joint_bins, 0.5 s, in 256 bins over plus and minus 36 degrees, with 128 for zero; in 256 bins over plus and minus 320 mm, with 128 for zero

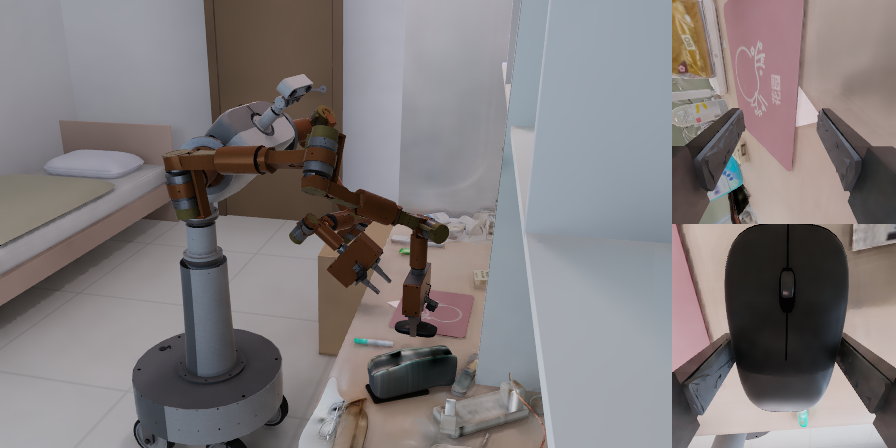R joints 55 66 -38 -63 113 64 45, 832 -255 63, 1 -1 -100, 7 -100 2, 58. L joints -8 104 -9 -79 2 111 -5, 678 -63 69, 77 7 -64, -64 -6 -77, 44. Base. Camera 1161 -1642 861, -35 87 -34, 93 37 0

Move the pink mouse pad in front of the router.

107 201 141 202 142 147 132 158 128 128 128 128 128 128 128 135 128 128 129
